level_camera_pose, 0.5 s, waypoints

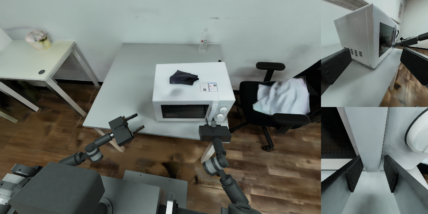R 239 828 425, 5 42 90, 100 1 -6, 34. L -195 749 401, 87 -1 50, 50 0 -87, 86. Base. Camera 1642, -7 83 55, 100 9 0
R560707356505542590600501494034 L451687350587499550550500413086 B500500500

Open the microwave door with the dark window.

R559707356505542590600501494021 L451687350587499549549500413086
